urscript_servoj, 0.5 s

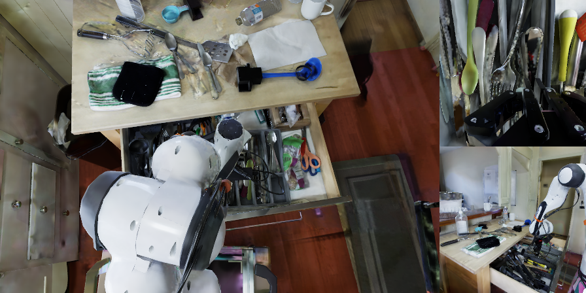R joints 0 13 -18 -151 12 160 -33, 389 -143 -123, -4 2 -100, -7 100 2, 13. Camera 123 -124 933, 31 0 -95, 2 -100 0
servoj([0.0012, 0.2241, -0.3133, -2.6276, 0.2082, 2.7973, -0.5814])
rq_move(218)

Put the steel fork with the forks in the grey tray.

servoj([-0.0384, 0.2964, -0.2599, -2.6077, 0.2742, 2.8736, -0.6363])
rq_move(254)
